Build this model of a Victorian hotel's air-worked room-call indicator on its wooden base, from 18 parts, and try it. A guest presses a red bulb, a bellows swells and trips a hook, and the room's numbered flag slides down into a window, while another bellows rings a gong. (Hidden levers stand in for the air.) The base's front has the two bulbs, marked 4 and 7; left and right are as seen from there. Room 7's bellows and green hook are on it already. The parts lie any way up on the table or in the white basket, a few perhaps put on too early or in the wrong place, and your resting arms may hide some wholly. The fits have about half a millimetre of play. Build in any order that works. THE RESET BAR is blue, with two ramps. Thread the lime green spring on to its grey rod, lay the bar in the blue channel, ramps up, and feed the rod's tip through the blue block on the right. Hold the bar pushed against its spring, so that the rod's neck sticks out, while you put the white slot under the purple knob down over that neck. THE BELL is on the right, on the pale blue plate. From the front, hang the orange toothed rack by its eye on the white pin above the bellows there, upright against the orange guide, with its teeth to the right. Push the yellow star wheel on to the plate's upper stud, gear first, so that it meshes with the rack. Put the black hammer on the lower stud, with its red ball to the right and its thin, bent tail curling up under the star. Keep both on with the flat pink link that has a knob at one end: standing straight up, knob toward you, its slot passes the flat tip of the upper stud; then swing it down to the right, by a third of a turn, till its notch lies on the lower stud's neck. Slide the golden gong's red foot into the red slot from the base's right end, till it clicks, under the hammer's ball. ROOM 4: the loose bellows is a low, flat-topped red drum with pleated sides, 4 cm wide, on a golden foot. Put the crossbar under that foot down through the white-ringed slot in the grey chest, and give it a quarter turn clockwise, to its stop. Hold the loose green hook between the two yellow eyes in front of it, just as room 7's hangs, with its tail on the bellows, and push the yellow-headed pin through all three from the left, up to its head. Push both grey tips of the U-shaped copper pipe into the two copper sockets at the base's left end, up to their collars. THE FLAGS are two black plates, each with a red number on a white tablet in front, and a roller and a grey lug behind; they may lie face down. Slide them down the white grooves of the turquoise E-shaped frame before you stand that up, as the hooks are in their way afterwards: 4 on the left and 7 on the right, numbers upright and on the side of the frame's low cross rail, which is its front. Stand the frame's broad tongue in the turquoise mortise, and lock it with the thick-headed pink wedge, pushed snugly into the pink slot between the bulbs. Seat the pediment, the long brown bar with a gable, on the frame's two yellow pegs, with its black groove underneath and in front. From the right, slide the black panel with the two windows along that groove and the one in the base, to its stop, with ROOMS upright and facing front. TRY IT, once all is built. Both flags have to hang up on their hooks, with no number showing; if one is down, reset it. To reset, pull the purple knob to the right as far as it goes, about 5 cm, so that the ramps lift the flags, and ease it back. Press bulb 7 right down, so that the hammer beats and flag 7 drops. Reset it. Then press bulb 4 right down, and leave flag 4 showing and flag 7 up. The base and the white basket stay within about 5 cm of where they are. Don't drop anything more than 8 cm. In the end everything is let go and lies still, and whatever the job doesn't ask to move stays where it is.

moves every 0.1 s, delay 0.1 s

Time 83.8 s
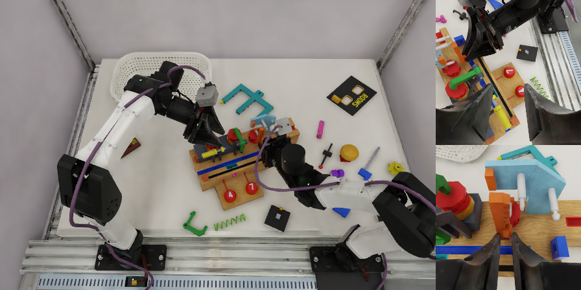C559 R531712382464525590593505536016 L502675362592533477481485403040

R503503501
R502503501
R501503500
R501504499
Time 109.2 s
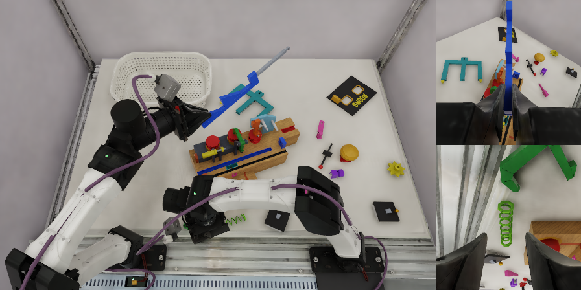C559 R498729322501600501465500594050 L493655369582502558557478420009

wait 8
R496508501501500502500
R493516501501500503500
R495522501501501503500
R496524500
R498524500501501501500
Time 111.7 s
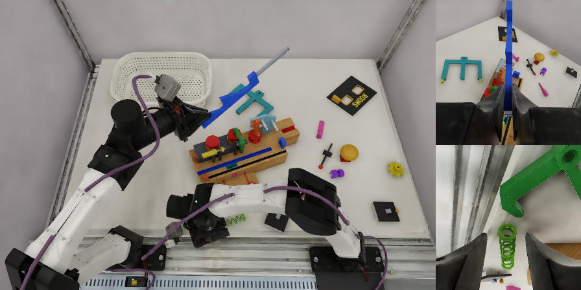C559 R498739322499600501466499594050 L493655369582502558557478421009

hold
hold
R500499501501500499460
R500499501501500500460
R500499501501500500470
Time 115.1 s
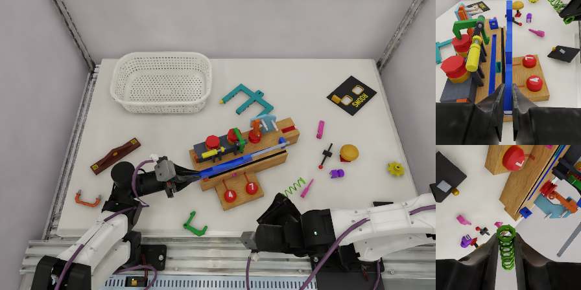C559 R542706337475565572447429546020 L486701349596500529529512405009

R538456559511511501490 L500509493
R536461562505514500490 L500510493
R525467561502518503490 L499510493
R512464559503520509490 L499510494
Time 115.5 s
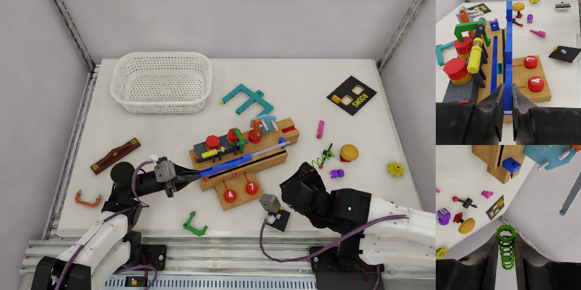C559 R560696356493560580458425552020 L486701349596499529528514405009

R484473540504510509490 L500509494
R465484521503501507490 L500505496
R467490507503496506490 L500502498
R477487503505497508490
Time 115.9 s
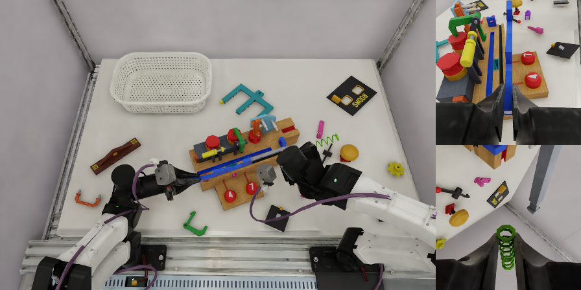C559 R556694364500561579461427556020 L485703347596500528527513405009

R488485505505500509490
R492485505505501509490
R492485505505501508490
R492485505505501508490
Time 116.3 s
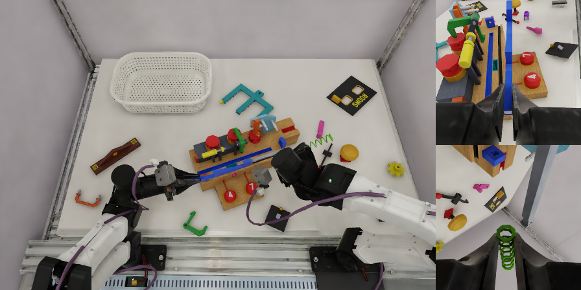C559 R555693364499561579461427556020 L486703347596500527527514405009

R493486505505501508490
R495490503504501506490
R498494501502501503490
R500497500
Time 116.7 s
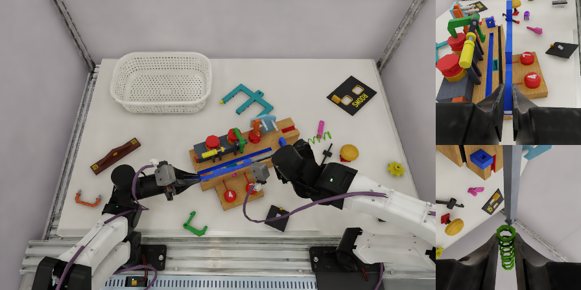C559 R553691366496558581467422553020 L485703347596500527527514405009

R500498500
hold
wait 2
R499501500
R496502500501500500490
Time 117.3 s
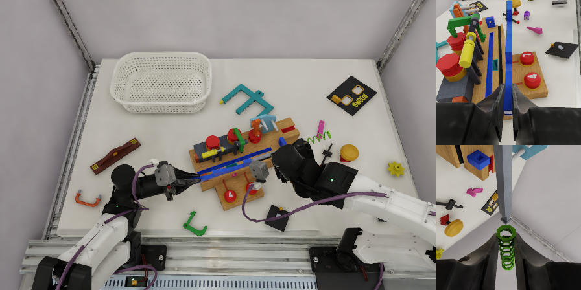C559 R553690366495557582467422553020 L485703347596500527527514405009

R494503500
R493504500
R493506501500500500490
R495506501
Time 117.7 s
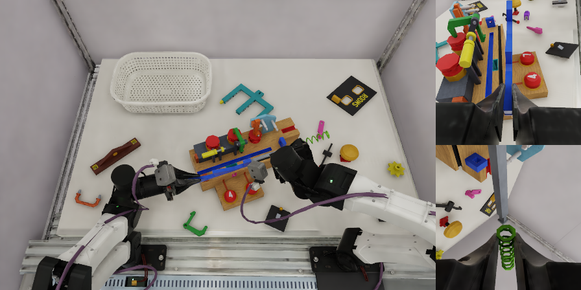C559 R551689365494556583468421552020 L485703347596500527527514405009

R497505502
R498505501
R499505501
R498505501
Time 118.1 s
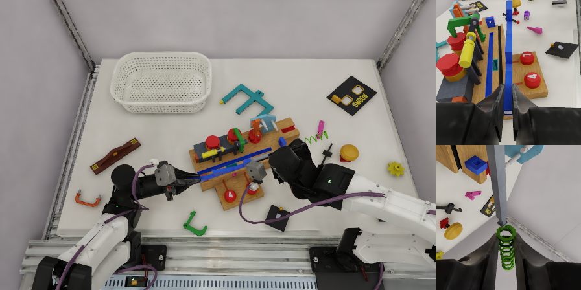C559 R551690366494556583468420552020 L485703347596500527527514405009

R498506501
R495506500
R493505499
R494504498
R494502498
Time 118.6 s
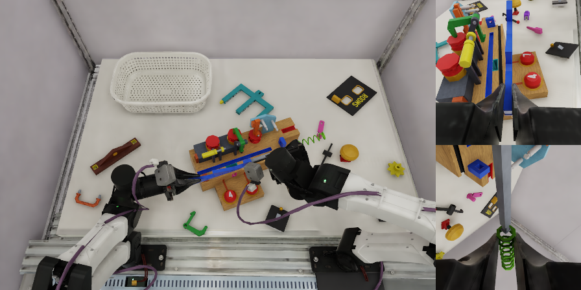C559 R549692365495557582467422552020 L485703347596500527527514405009

R494500499
R495500499
R493501499
R493501499
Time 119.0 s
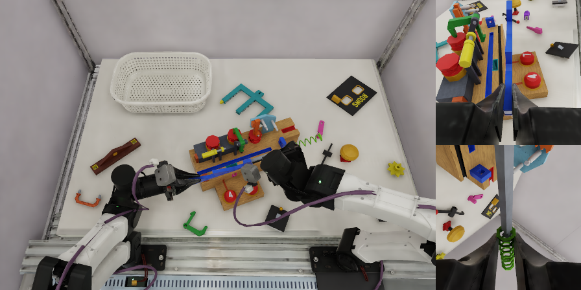C559 R547692365495557582467421552020 L485703347596500527527514405009

R494500499
R494500499
R494500499
R494500499
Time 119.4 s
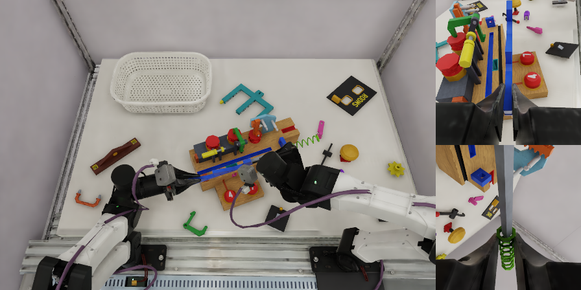C559 R545693364495557582467421552020 L485703347596500527527514405009

R497499499
hold
hold
hold
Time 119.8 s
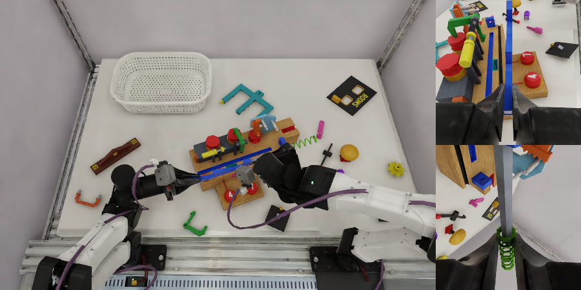C559 R544693364494557582468421552020 L485703347596500527527514405009

hold
hold
hold
hold
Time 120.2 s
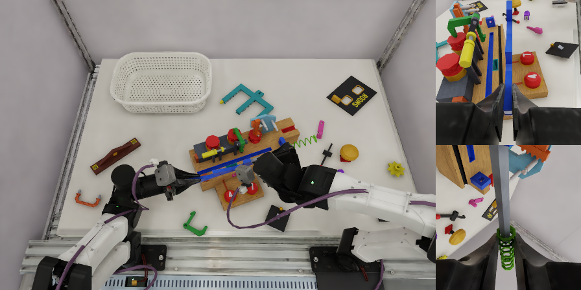C559 R544692364494556582468421552020 L485703347596500527527514405009

hold
R494503498
R486505496
R479507495
R476509494
R478508494
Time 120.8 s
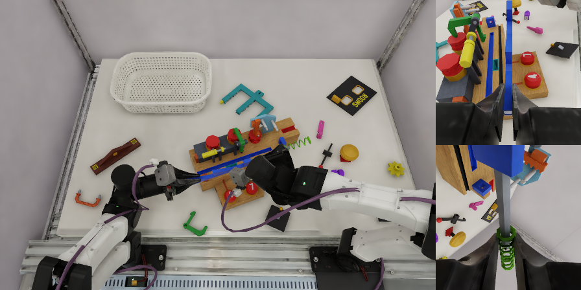C559 R538694363494557582466421552020 L485703347596500527527514405009

R479508494
R487506496
R489506496
R491505497
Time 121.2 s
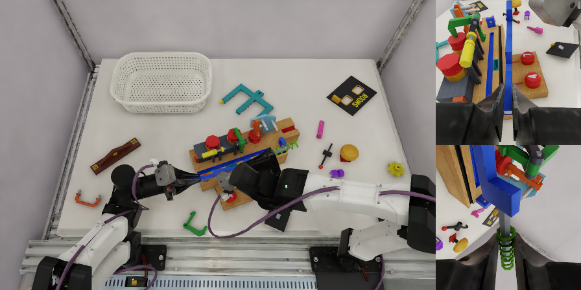C559 R531696361494557582467421552020 L485703347596500527527514405009

R489505497
R492505497
R495504498
R496504498
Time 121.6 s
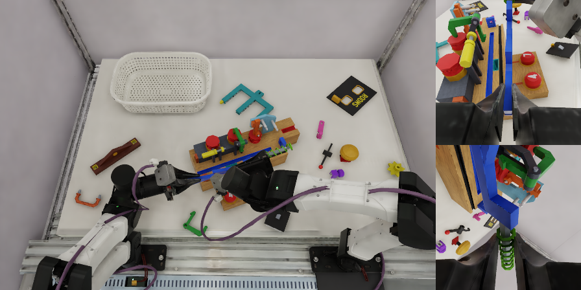C559 R528697360494556582468421552020 L485703347596500527527514405009

R495504498499501499490
R494505497
R494505497
R496504498
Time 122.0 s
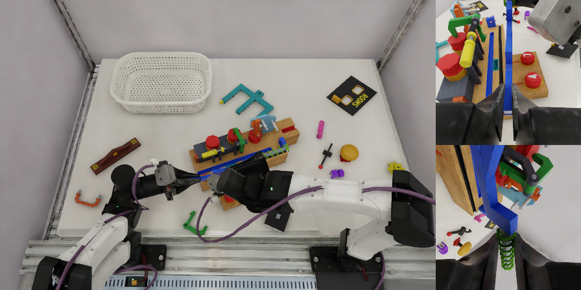C559 R525697360494557582468421552020 L485703347596500527527514405009

R499503499
R502503500
R503502500
R503502500
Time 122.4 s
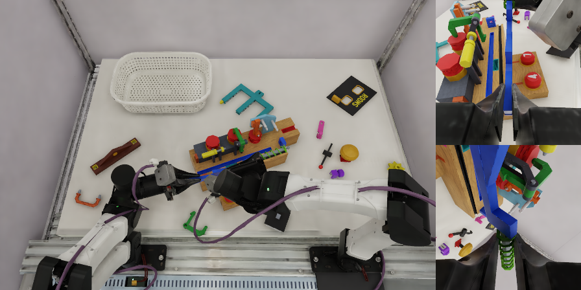C559 R524698360494557582469421553020 L485703347596500527527514405009

R503502500
R502502500
R502502500
R501502500
hold
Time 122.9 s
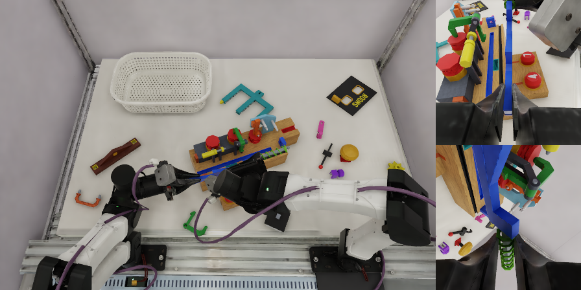C559 R524698360495557582468421553020 L485703347596500527527514405009

hold
hold
R501501500500500500525
R501501500500500500525
R501501500500500500521
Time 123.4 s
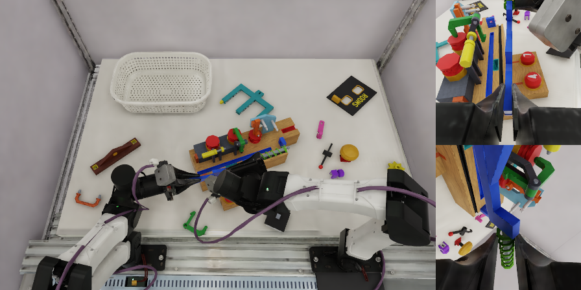C559 R525698360495557582468421553042 L485703347596500527527514405009

hold
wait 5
R503499495500500499500
R506496491500501498500
R509491483
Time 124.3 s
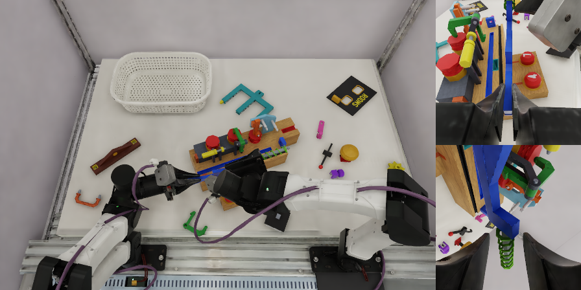C559 R525698359495557582468421553044 L485703347596500527527514405009

R511485477499502498500
R509480470495502500500
R507473467491501503500
R522474486484506512500 L501504501497500501492
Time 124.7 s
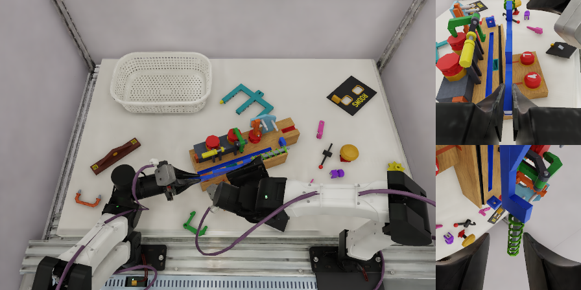C559 R525695351497559580465424555044 L485703347596500527527514405009

R540481505477510518500 L501509501495500503492
R558484521474512528500 L502510506492500506492
R562484527475511537500 L502509513491499508492
R555483519484502543500 L503502516493499508492
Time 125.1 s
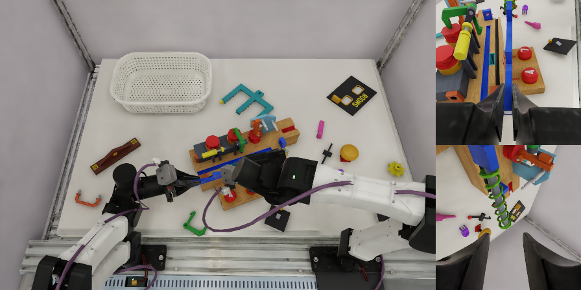C559 R542687358494571570496429571044 L485706347596506527526507404009

R545484512494495546500 L503499516496499508492
R527479504508487546500 L503501511496499507492
R513469501519483545500 L503501509497499507492
R495462495529476543500 L503501508497500506492
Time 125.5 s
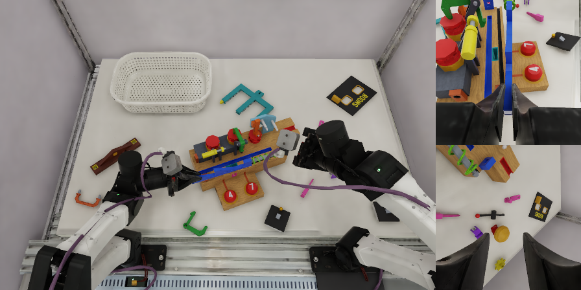C559 R565682361472561574534434567044 L486707351595514526526502404009

R484456490536473540500 L503501508497500506492
R475470487530471540500 L503500507498500506492
R471481484523470540500 L504499506498501507492
R485487502502483538500 L503497509500501506492
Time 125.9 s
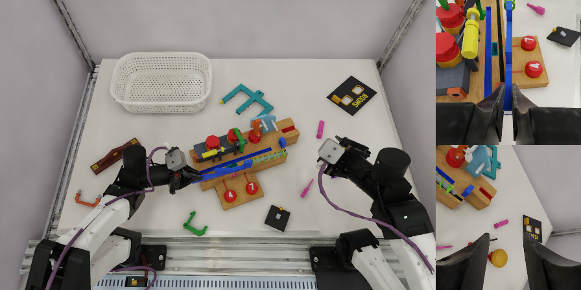C559 R569677359450521584556434550044 L487709352595521525526499403009

R498489516484494536500 L502496513500502506492
R492477523471499533500 L499496515501501504492
R484472524463502530500 L498496515501500503492
R466468513464500524500 L498495511
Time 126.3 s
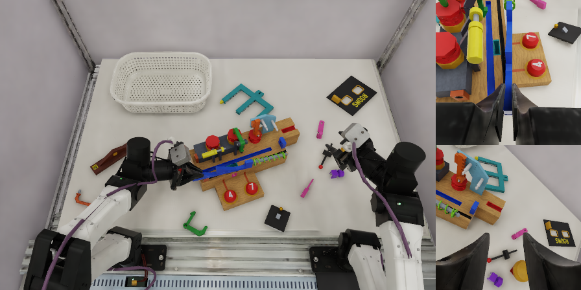C559 R571676367446524581575468559044 L487709354594526523525497403009

R455473502464499519500 L499494508
R451483492469497513500 L500494506
R453486488475495509500 L500494505
R470492489484497505500 L500494505
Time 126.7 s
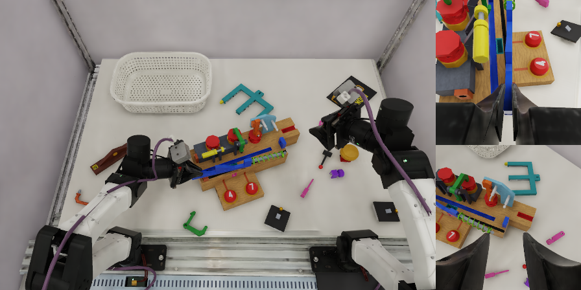C559 R556669369438539568574499567044 L487709355594526524525497403009

R485494492491499503500 L500494505
R496495495496500502500 L501494504
R497492496 L501495503
R497489498501498503500 L501497501
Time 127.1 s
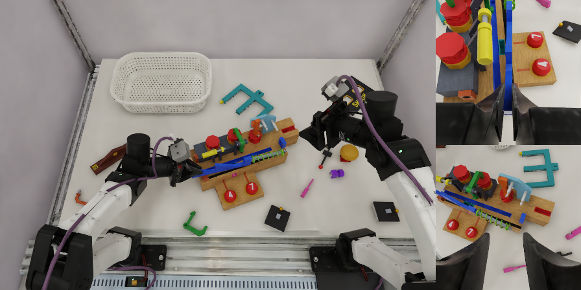C559 R553670367439545565575506566044 L487708356593526524525499403009

R495487498502497503500
R495488499503497503500
R495492498502497502500
R496497498501497502500
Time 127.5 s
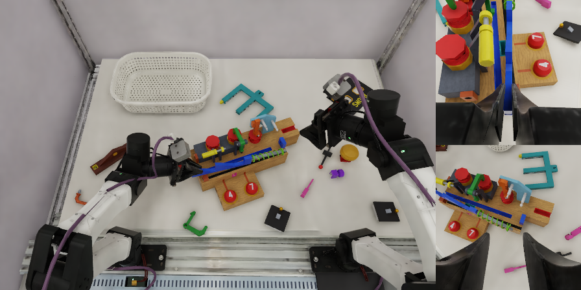C559 R553668367438544565574506566044 L487708356593526524525499403009

R497498499
R498498500
R499498500
hold
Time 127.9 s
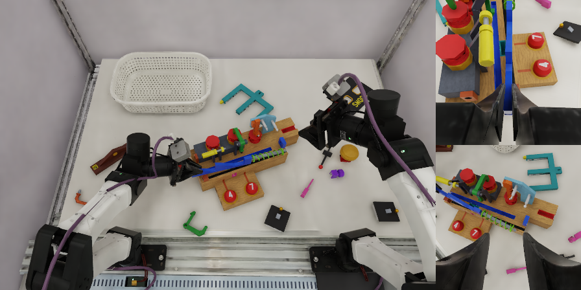C559 R552668366436543564573507568044 L487708356593526524525499403009

hold
R500499502
hold
hold
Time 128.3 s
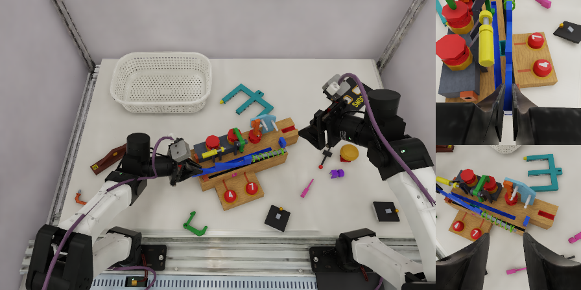C559 R552667366436542564573507568044 L487708356593526524525499403009

hold
hold
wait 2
L498499508502500499492
R501502500 L496499516503500498492
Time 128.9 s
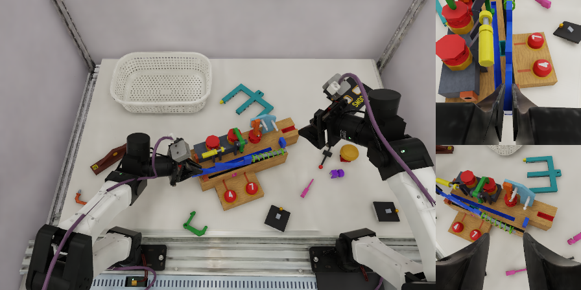C559 R552667367436542564573507568044 L487708356594526524525499403009

R501502500 L496506519502496498492
L496513518501492499492
L498514506501492500492
L498518497499490500492
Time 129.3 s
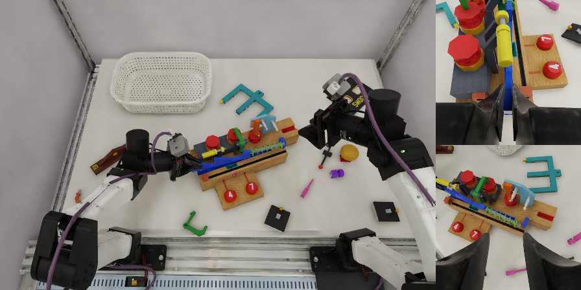C559 R552667367436542564573507568044 L486709362593523527528501404009

L497518495497492501492
L497512497498493501492
L497506501499494501492
L497506500499495501492
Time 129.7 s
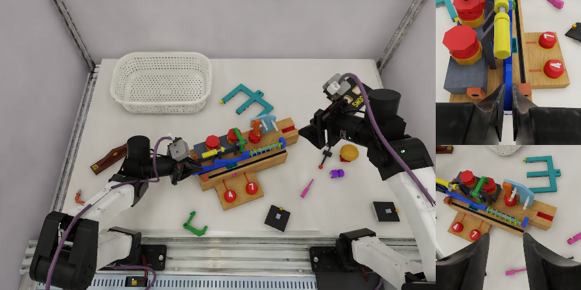C559 R552667367436542564573506568044 L486712360592524530531499405009

L497507499499496501492
L497507499499496502492
L498507499499497502492
L498505499
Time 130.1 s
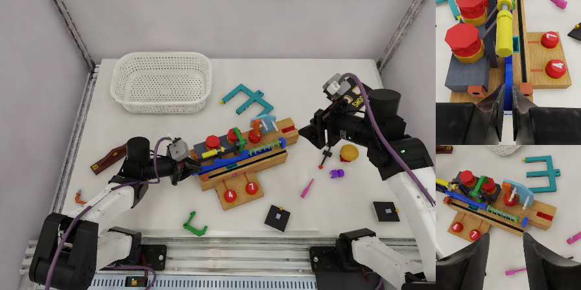C559 R552667367436542565573506568044 L486712360591524533534499406009

L499504499
L499503499
hold
hold
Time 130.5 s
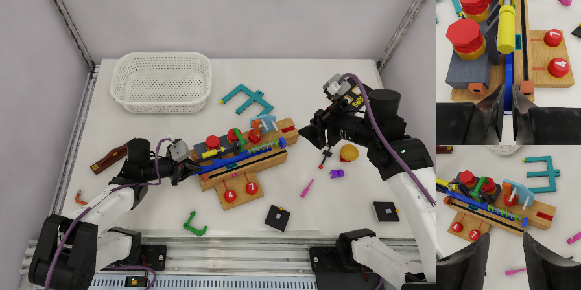C559 R552667367436542565573506568044 L485713361590525534536500407009

hold
hold
hold
hold
hold
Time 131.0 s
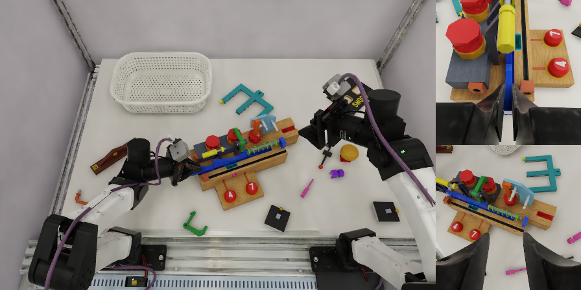C559 R552667367436542564573506568044 L485713360590526534536499407009

hold
hold
L500502500
L500505500
